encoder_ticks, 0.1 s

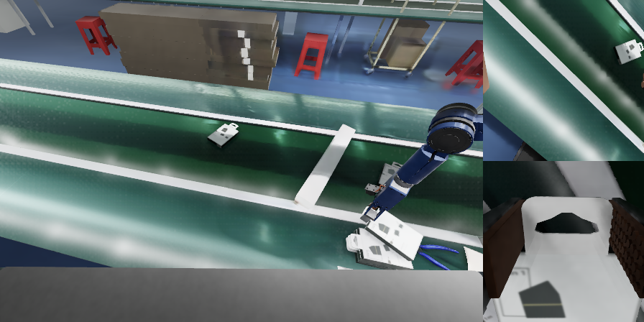R joints -17 7 -121 91 64 4, 298 -407 92, -1 -1 -100, 72 -70 0, 43. L joints -86 10 -86 76 -137 110, 282 482 678, 56 0 -83, 46 -83 31, 75. Torso joints 49. Base. Camera 23 -1 684, 64 0 -77, 1 -100 0
1850,2126,671,3080,2774,2089,43,1074,2161,1075,2907,490,3298,75,49,0,0,2048

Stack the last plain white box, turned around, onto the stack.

1856,2138,568,3027,2777,1984,40,1074,2161,1075,2907,490,3298,75,49,0,0,2048
